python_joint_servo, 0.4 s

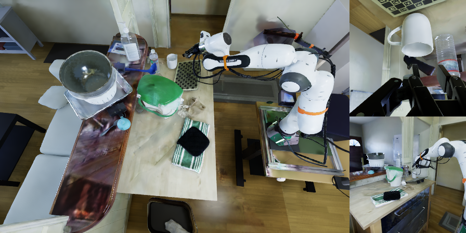R joints -11 26 -19 -97 27 169 -20, 730 -400 194, 65 -35 -67, 48 88 1, 32. Camera 706 513 1014, 5 -45 -89, -99 -11 0
arm.servo_j([-0.185, 0.457, -0.328, -1.694, 0.467, 2.952, -0.345])
arm.gripper.move(0.032)

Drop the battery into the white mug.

arm.servo_j([-0.188, 0.466, -0.326, -1.684, 0.469, 2.954, -0.346])
